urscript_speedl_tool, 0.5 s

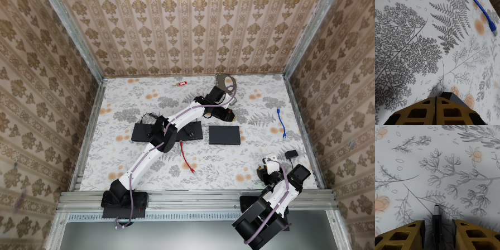R 327 950 311, -23 71 67, 94 -1 34, 27. L 210 925 573, 77 63 -4, 45 -60 -66, 0. Camera 975, -2 86 50, 100 3 0

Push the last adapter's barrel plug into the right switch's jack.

speedl(in_tool([0.000, 0.000, 0.000, 0.00, 0.00, 0.00]), a=5) # right
rq_move(184) # right
speedl(in_tool([-0.001, 0.000, -0.001, 0.00, 0.00, 0.00]), a=5) # left
rq_move(255) # left
